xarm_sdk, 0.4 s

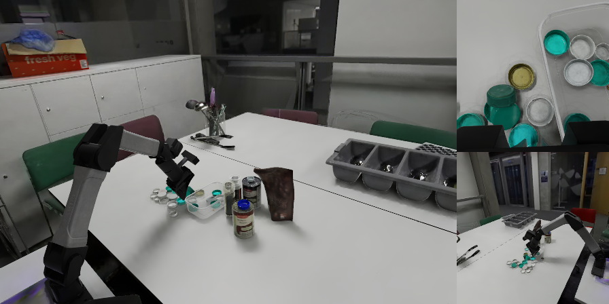R 468 137 37, 47 -9 -88, -18 -98 0, 19. Camera -49 -652 640, 65 64 -41, 68 -73 -6
arm.set_servo_cartesian([467.9, 137.4, 36.6, 179.8, -28.4, -10.1])
arm.set_gripper_position(220)

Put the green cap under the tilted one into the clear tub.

arm.set_servo_cartesian([467.6, 135.7, 25.2, 176.1, -30.4, -8.2])
arm.set_gripper_position(224)
